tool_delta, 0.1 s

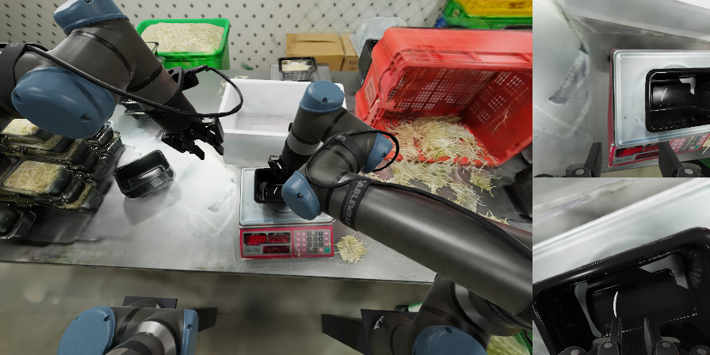R 49 566 329, -16 99 -2, 94 15 -30, 22. L -145 415 325, 31 95 1, 95 -31 2, 50. Camera 742, -1 86 52, 100 2 0

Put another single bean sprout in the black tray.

R501519463514497496501 L500500500500500500499
